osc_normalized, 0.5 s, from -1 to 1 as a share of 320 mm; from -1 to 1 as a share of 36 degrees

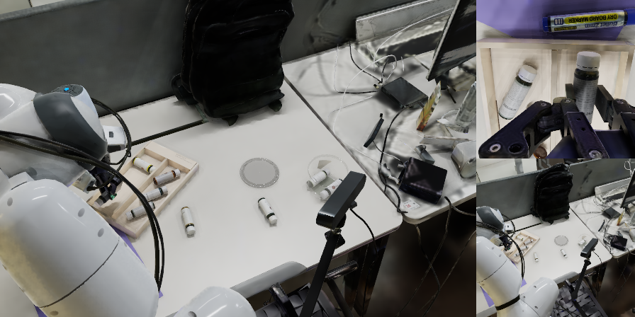R 616 0 67, -4 -2 -100, 84 54 -4, 24. Camera -171 6 1002, 59 -30 -75, -44 -90 0

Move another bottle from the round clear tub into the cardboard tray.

[0.000, 0.001, 0.003, 0.006, 0.001, -0.001, 0.72]
